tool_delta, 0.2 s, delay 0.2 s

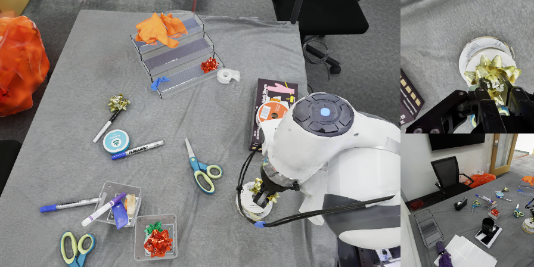R 161 622 168, 1 100 -2, -60 -1 -80, 21. Camera 742, 0 89 46, 100 0 0

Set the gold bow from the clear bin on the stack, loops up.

R491500523501498499480
